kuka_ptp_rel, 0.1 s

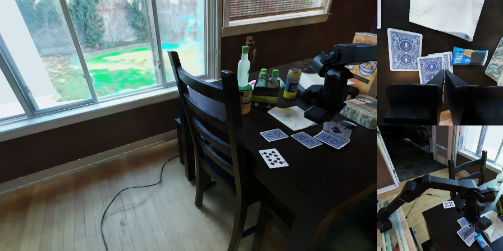R joints -28 137 122 -64 15 -31, 428 -280 81, 3 -31 -95, 3 -95 32, 0. Camera 111 418 464, 76 -37 -53, -46 -88 -6

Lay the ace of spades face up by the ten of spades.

PTP_REL {A1 -0.10, A2 -0.30, A3 0.30, A4 -0.68, A5 -1.12, A6 1.86}
